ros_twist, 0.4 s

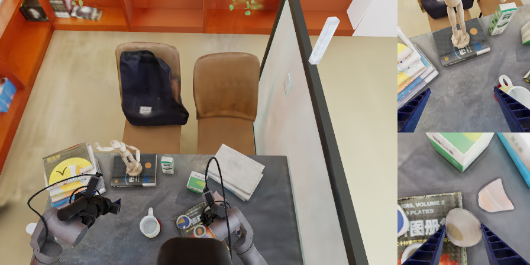R 338 -95 48, 39 20 -90, 43 -90 -2, 56. L 348 319 243, 57 -14 -81, -26 -96 -2, 103. Camera 80 -27 1278, 47 -1 -88, 1 -100 1

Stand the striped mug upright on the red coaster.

right_twist: {linear: {x: -0.006, y: 0.078, z: 0.012}, angular: {x: 0.00, y: -0.09, z: 0.25}}
right_gripper: {position: 0.044}
left_twist: {linear: {x: 0.000, y: 0.000, z: 0.000}, angular: {x: 0.00, y: 0.00, z: 0.00}}
left_gripper: {position: 0.103}
